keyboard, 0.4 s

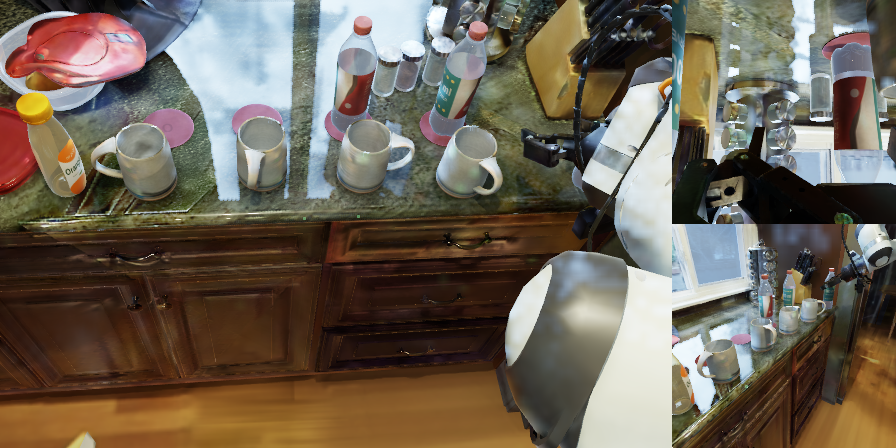R 393 719 655, -26 54 80, -95 1 -32, 88. Camera 1091, 8 84 54, 100 -9 0

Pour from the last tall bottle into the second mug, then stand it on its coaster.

> d41 f1 s25 e5
